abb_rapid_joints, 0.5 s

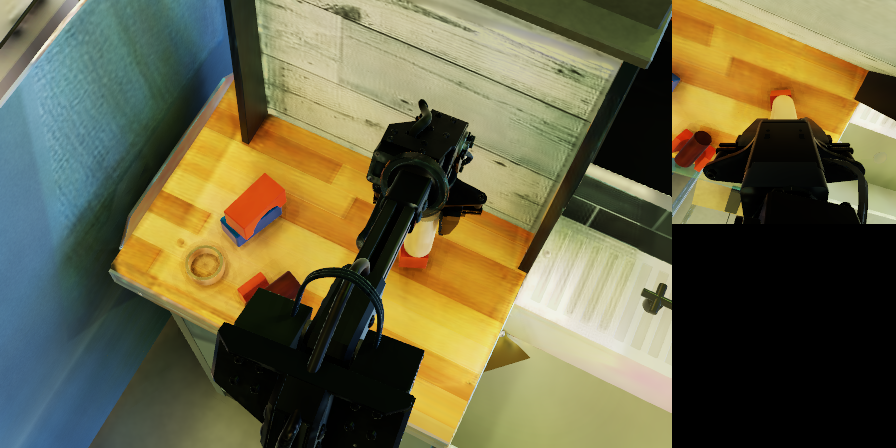R joints 7 32 -5 2 58 -16, 401 45 106, 5 1 -100, 36 -93 1, 29. Camera 64 -42 843, 36 19 -91, 48 -88 0
MoveAbsJ [6.7,31.8,-4.6,1.8,58.0,-16.4], vmax, fine, tool0;
g_MoveTo 28.6;

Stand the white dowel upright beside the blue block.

MoveAbsJ [15.6,28.2,-15.1,1.0,72.7,-9.7], vmax, fine, tool0;
g_MoveTo 21.8;
